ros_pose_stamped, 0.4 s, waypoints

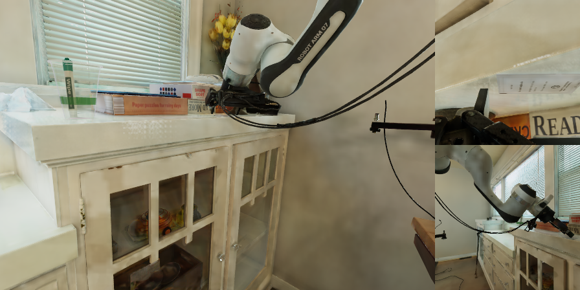R 732 -246 12, 45 -57 -68, 78 62 0, 88. Camera 396 509 63, 42 -89 -20, -90 -44 6
pose: {position: {x: 0.7321, y: -0.2459, z: 0.0117}, orientation: {x: 0.399, y: 0.826, z: -0.175, w: 0.358}}
gripper: {position: 0.0884}

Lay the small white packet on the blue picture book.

pose: {position: {x: 0.7330, y: -0.2461, z: 0.0039}, orientation: {x: 0.400, y: 0.827, z: -0.170, w: 0.357}}
